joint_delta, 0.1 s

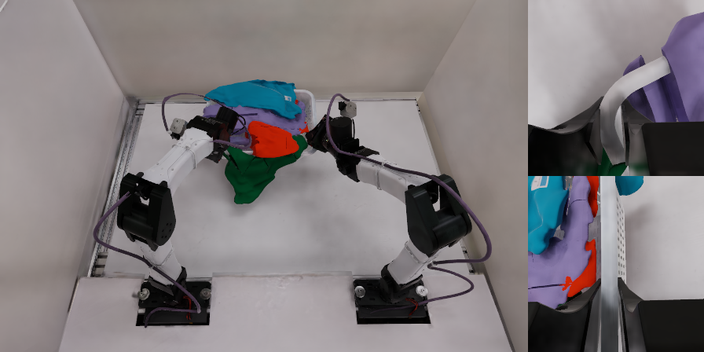R joints 24 96 60 11 7 40, 452 -103 166, 87 26 -42, -1 -84 -54, 13. L joints -23 102 87 -57 -36 -93, 395 211 158, 46 43 -78, 88 -34 33, 16. Camera -170 38 968, 51 1 -86, -1 -100 -2

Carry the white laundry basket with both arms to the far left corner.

R544562573490544511487 L568484453583537585484
